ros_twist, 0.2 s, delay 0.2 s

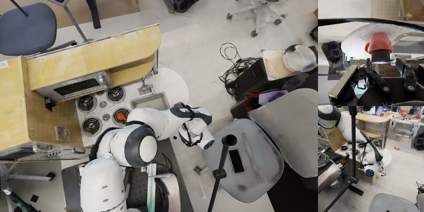R 517 -396 64, 80 15 -58, -18 98 0, 64. Camera 254 -196 1070, 28 -8 -96, -27 -96 0

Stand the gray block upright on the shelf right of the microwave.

twist: {linear: {x: -0.001, y: 0.001, z: -0.003}, angular: {x: 0.00, y: 0.00, z: 0.00}}
gripper: {position: 0.064}
